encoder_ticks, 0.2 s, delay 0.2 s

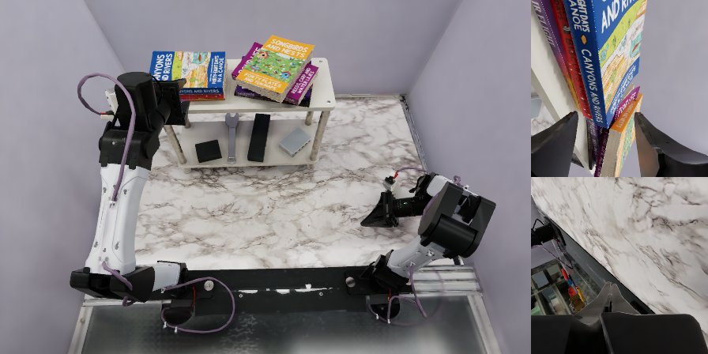R joints -34 93 46 -68 -49 -33, 173 -282 73, 16 79 -59, -12 -58 -81, 0. L joints -7 75 97 -44 -7 -93, 382 240 427, 93 0 -38, 38 -1 93, 52. Camera -146 52 945, 49 -2 -87, -3 -100 0
1665,3107,2572,1271,1491,1670,0,1964,2905,3155,1552,1974,990,52

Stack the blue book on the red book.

1665,3107,2572,1271,1491,1670,0,1927,2775,3066,1542,1955,983,52
